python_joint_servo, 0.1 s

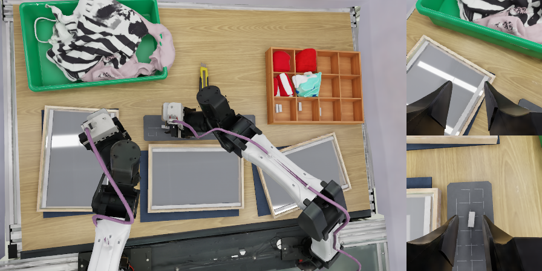R joints 41 136 107 -13 -39 -32, 389 155 55, 1 85 -53, 100 -1 0, 31. L joints -10 79 40 10 -34 -19, 383 323 123, 80 43 -42, 48 -88 0, 41. Camera 304 199 864, 7 -18 -98, -2 -98 18
right.servo_j([0.718, 2.379, 1.871, -0.236, -0.674, -0.553])
right.gripper.move(0.031)
left.servo_j([-0.182, 1.382, 0.693, 0.169, -0.598, -0.328])
left.gripper.move(0.041)

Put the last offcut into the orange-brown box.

right.servo_j([0.720, 2.377, 1.861, -0.229, -0.664, -0.543])
right.gripper.move(0.032)
left.gripper.move(0.042)
